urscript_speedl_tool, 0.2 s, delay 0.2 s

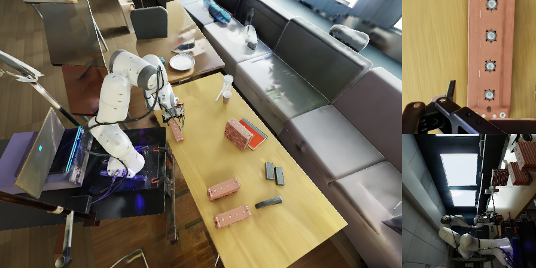R -201 1123 805, 10 97 -22, -93 1 -37, 89. Camera 1173, 1 84 54, 100 -1 0

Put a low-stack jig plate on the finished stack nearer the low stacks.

speedl(in_tool([-0.013, 0.001, 0.023, 0.00, 0.00, 0.00]), a=5)
rq_move(0)
